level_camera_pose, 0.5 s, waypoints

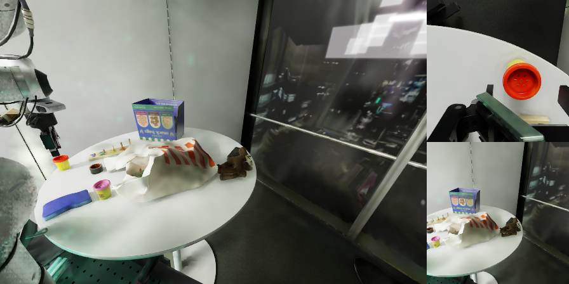R -643 339 562, 0 100 0, -63 0 77, 75. Camera 426, 2 43 90, 100 -4 0
R339585390500600500437500577075

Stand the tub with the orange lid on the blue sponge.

R339595390500600500437500577075
